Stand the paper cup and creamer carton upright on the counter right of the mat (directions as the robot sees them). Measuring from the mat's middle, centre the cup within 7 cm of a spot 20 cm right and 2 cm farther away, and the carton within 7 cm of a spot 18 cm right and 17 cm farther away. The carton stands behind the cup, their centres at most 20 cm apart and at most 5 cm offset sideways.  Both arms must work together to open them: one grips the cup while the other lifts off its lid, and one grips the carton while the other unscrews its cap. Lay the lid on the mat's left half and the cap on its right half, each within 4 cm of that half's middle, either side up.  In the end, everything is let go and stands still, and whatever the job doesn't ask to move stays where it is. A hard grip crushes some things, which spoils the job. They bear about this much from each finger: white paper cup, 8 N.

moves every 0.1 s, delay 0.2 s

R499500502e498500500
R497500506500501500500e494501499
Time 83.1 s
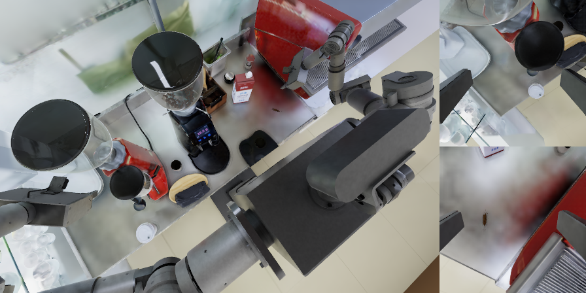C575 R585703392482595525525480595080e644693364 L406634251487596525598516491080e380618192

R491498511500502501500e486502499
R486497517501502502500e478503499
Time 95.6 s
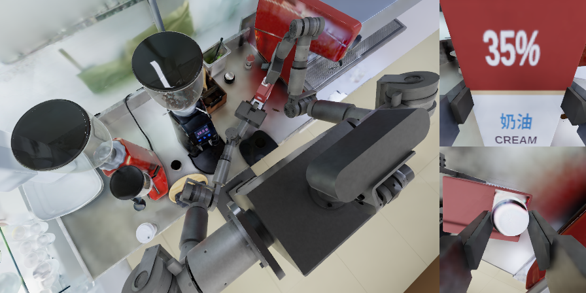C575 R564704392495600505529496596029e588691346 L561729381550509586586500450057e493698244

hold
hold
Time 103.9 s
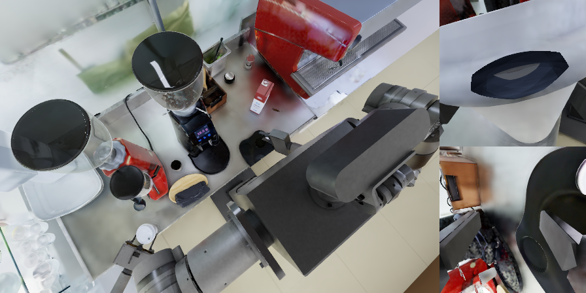C575 R563743331433555550543583466050e688683268 L418746208536522591589522460074e439668124

hold
hold
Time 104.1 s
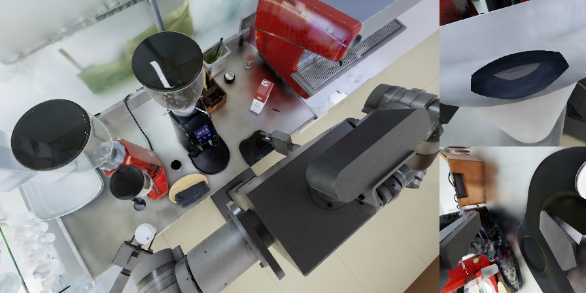C575 R564744330431552551542585469050e690681267 L418746208535522591589523460074e440668124

hold
hold
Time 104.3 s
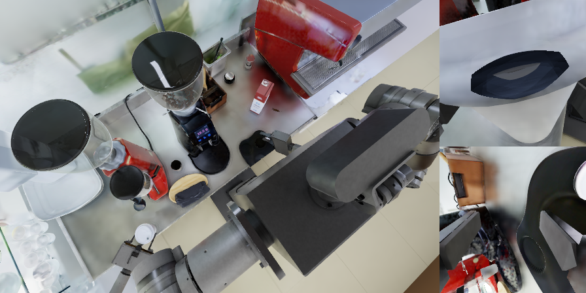C575 R564744330431552550542585469050e690681267 L418746208535522591589522460074e440668124

hold
hold
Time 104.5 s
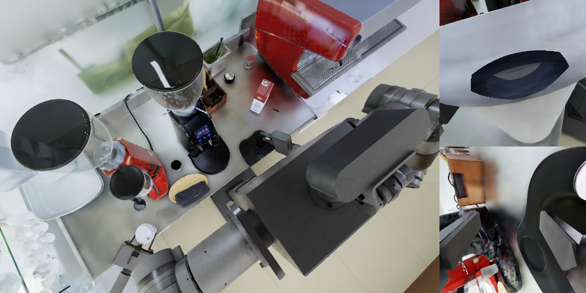C575 R564744330431552550542585469050e690681267 L418746208535522591589522460074e440668124

R508498500501502500495 L507489501
R517495500501503501495 L515479501
R520495499500503501495 L528472504500502499500
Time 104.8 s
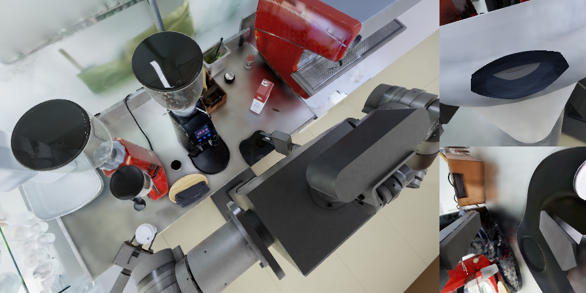C575 R564744331431552551542585469049e690681266 L419745209535521591589522460074e440667124

R521495499501503500495 L538468508500503499500
R521494499501503500495 L549478520499506500500
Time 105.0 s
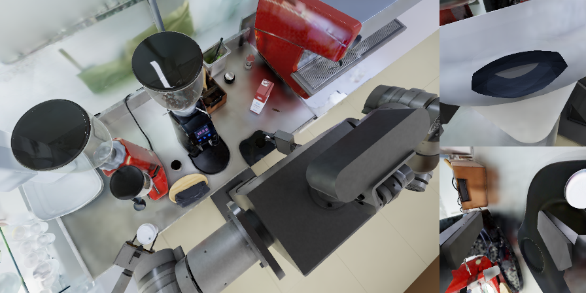C575 R568742331432551553540586468045e691677263 L423740210535521591589522460074e441662120

R521495499500503501495 L557489531499509500500
R521495499501503501495 L557492538500510500500
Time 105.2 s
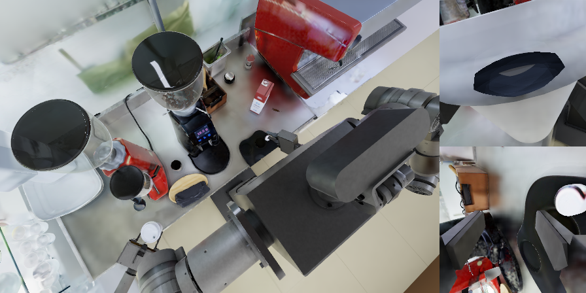C575 R572741331433550555539587469042e692673260 L431734214538521590588522458074e442656116

R521495499501503500495 L557495540500511499500
R521495499500503500495 L556495542501510499500
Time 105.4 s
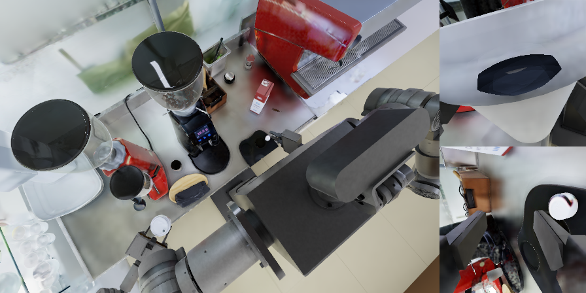C575 R576739331433549557537587469039e693669257 L442732221543522587585522452074e443654115

R521494499501503501495 L555495543502510500500e505528513
R521495499501503501495 L555496544502509500500e507532516
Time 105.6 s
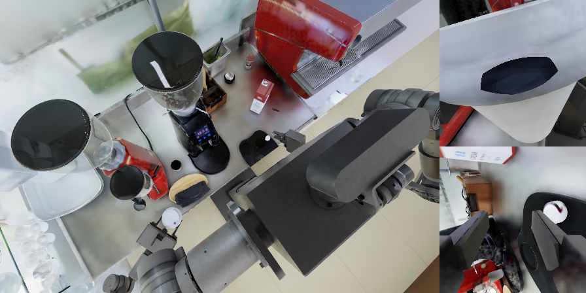C575 R581738332434548558536588468035e694664253 L454732230550522583581521445074e442657117

R521496499500503500495 L554496545502507501500
R521495499500503501495 L555496545502507501500
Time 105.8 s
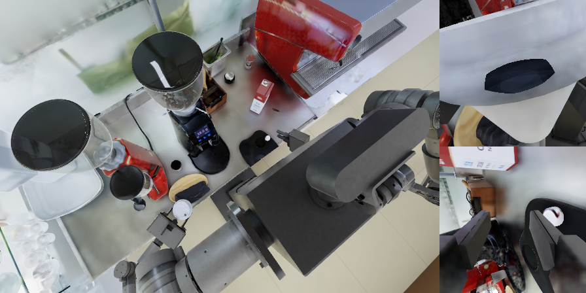C575 R584736332435546560534589469032e694660250 L466731238556522580577521440074e443663120

R520494499501503501495 L554496546501506500500
R521495499501503500500 L554496547502505500500
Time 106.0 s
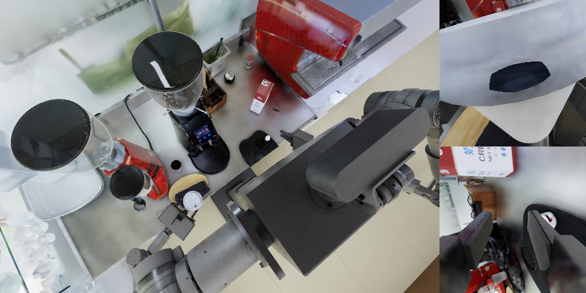C575 R589735332436545562533589469028e694656247 L477731248560522577574521436074e444670124

R521495500500503501500e502483494 L554495547502505500500
R521495500500503501500e504484496 L554496548502504499500
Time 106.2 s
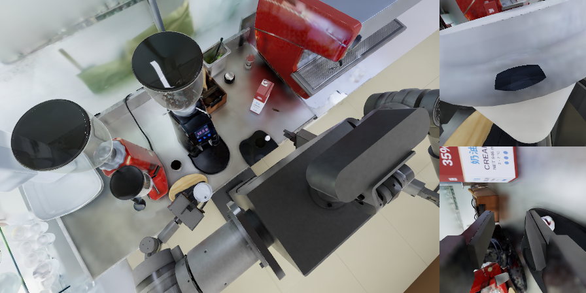C575 R593733332437544564531590469026e693652244 L488732257563523574571521433074e445678129

R521495499501503500500 L555497547502503499500
R520495499501503500500 L555496548502502499500
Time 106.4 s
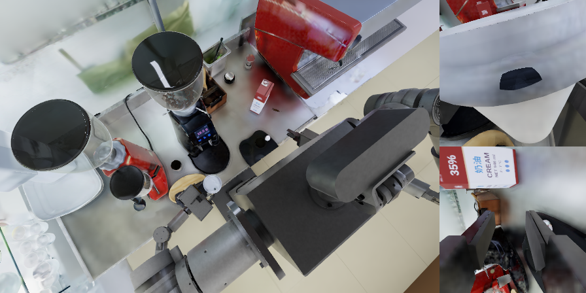C575 R597732332438543565529590469025e693648243 L499732267565523572569521431074e448686137

R518495499500503501500 L556496547502503500500
R510498500 L556496548
